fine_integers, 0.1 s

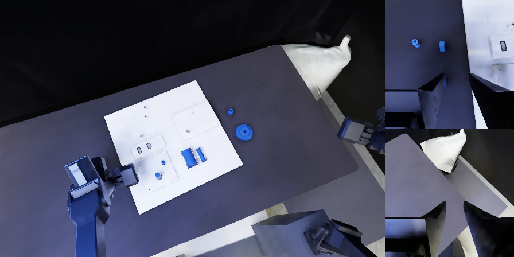R 228 -442 188, 44 -37 -82, -64 -77 0, 28. L 396 296 54, 47 -1 -88, 1 -100 2, 39. Camera 172 98 799, 36 -13 -92, -35 -94 0
22832,-44191,18831,26451,-9631,8387,2771,39569,29574,5411,30359,181,7563,3921

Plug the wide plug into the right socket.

22843,-44199,18834,26449,-9638,8390,2818,38652,32102,5216,30438,-56,8020,4002
